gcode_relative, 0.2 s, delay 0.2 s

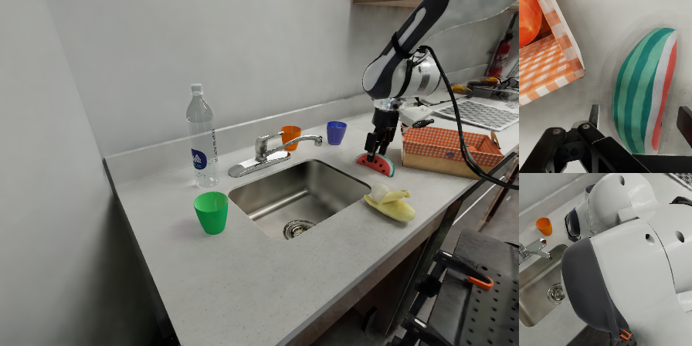R 371 485 33, 0 -1 -100, -99 11 0, 75. Camera -456 236 427, 62 60 -51, 69 -72 -1

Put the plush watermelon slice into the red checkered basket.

G91 G1 X-0.6 Y0.0 Z-5.6 A0.0 B0.0 C0.0 S74.8
